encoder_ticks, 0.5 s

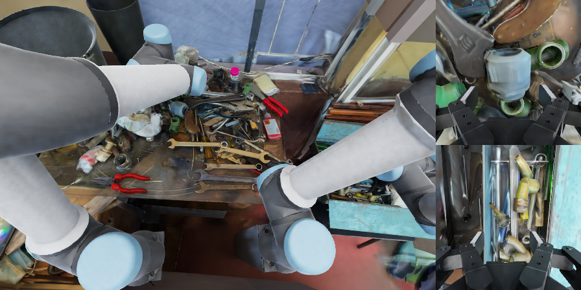R joints -261 -70 131 -150 -90 17, 202 -640 -22, 0 0 -100, -99 13 0, 60. L joints -202 -70 105 -125 -90 101, 574 136 91, 0 0 -100, -83 56 0, 78. Camera 18 1 706, 47 -5 -88, -7 -100 3
-917,1248,3534,336,1022,2242,60,-255,1254,3245,621,1025,3198,78

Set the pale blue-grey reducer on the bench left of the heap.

-917,1248,3534,336,1022,2242,60,-253,1272,3260,588,1025,3194,78
